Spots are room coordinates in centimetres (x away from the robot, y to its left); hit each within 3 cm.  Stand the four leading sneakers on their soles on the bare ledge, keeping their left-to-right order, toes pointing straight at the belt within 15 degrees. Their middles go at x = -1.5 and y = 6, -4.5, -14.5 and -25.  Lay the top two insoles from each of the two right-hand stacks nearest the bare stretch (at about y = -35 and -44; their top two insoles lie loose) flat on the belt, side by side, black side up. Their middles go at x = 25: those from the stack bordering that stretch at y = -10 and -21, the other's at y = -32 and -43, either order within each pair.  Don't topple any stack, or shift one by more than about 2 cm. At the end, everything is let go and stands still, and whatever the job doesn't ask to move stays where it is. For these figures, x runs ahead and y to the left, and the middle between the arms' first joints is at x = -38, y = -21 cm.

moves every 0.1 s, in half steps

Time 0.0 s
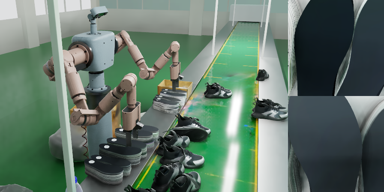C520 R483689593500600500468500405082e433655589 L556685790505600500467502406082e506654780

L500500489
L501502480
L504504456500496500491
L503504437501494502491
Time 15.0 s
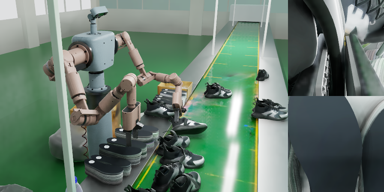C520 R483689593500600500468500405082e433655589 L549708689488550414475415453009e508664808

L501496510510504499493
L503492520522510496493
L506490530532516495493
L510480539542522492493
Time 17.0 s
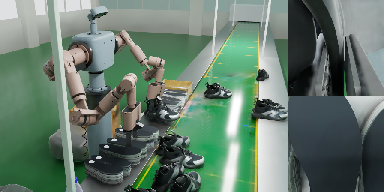C520 R483689593500600500468500405082e433655589 L507703733478598501436487424009e519651795

L434514530e446564504
L452520515
L467528510
L486526507
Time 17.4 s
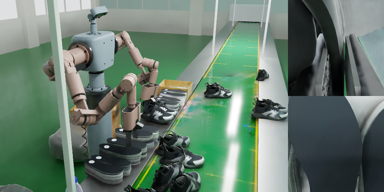C520 R483689593500600500468500405082e433655589 L498708736478598501436487424009e511659796

L491524505e465532498
L494514502e470526494
L493504498
hold
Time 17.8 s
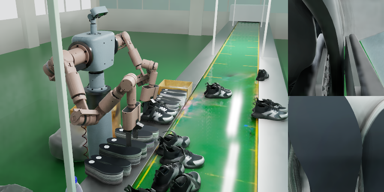C520 R483689593500600500468500405082e433655589 L498709737479598501436487424009e508663796

hold
hold
L498502501500500500517
L498502501500500500517
L500502500500500500507
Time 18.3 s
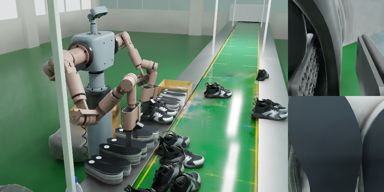C520 R483689593500600500468500405082e433655589 L498710737478598501436487424024e507663796

hold
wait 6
L503488501
L504478501
L508456499
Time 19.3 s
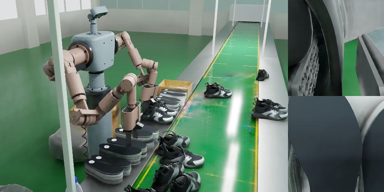C520 R483689593500600500468500405082e433655589 L498707737478598502436487424024e509661795

L516432497e515476469
L521422494e525464468
L524422496
L546440516501494496509
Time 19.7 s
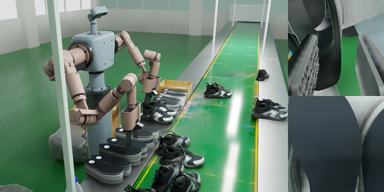C520 R483689593500600500468500405082e433655589 L503692737478598502437487424027e514654791

L563460535502486493509
L581474556503482490516e556458567
L594482566503480490513e561454587
L599486575505478490517
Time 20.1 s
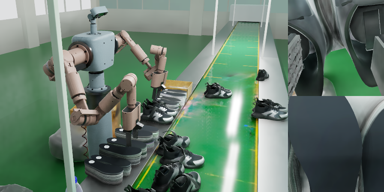C520 R483689593500600500468500405082e433655589 L519687748484599501446492416050e523647802

L596486574504478488513
L596488572502478489517
L596488572503478490513e528462577
L582488562503482490512e523462566
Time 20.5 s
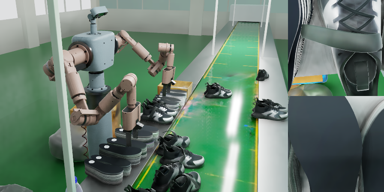C520 R483689593500600500468500405082e433655589 L538685763491600501459498409074e528642815

L571488555503484490508
L545494537502488495505
L530496523501492497500
L514498510
